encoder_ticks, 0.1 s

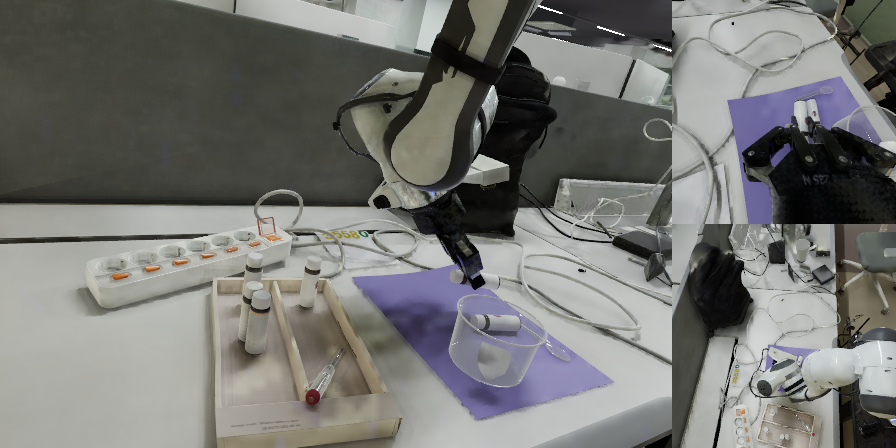R joints 10 37 -17 -119 -40 133 -43, 490 -189 69, -26 -62 -74, -94 34 4, 23. Camera 78 330 350, 80 -48 -36, -45 -88 18
2161,2466,1854,694,1593,3564,1554,23

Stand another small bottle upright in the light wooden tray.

2078,2394,1936,651,1707,3587,1367,0
